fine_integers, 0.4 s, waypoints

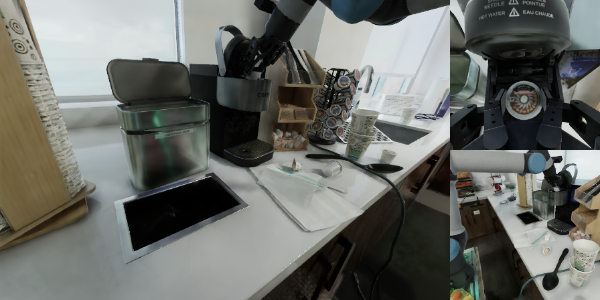R 711 63 318, 57 7 -82, 11 -99 0, 45. Camera 264 484 324, 73 -53 -42, -57 -82 5
71116,6251,31846,-29597,-1659,-9266,4545

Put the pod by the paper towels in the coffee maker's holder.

71202,6194,31005,-29585,-1643,-9296,568
